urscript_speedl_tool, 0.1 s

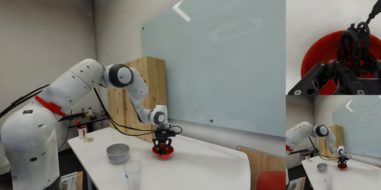R 116 460 824, -3 100 -1, -100 -3 2, 43. Camera 511, 0 5 100, 100 6 0

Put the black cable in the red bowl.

speedl(in_tool([0.000, 0.000, 0.000, 0.00, 0.00, 0.00]), a=5)
rq_move(229)
